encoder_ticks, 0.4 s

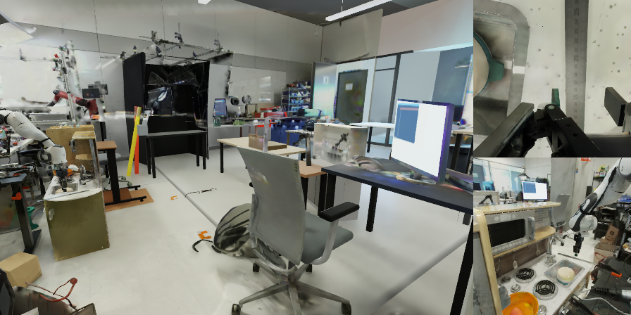R joints -28 66 -1 -81 2 146 136, 599 -339 46, 0 0 -100, 24 -97 0, 49. Camera 920 -2489 691, 47 86 -22, 88 -48 0
1726,2795,2034,1128,2070,3706,3597,49

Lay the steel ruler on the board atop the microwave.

1725,2800,2034,1128,2069,3711,3592,38
